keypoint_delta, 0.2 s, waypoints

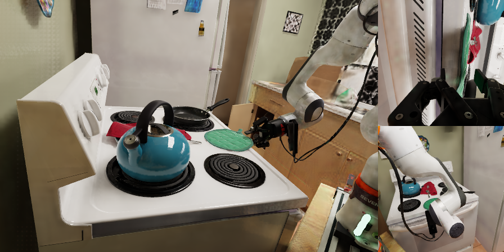R 295 345 847, -90 34 -27, -33 -94 -10, 51. Camera 395, 5 36 93, 99 -13 0

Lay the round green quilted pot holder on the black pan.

R487500497496485498506515500
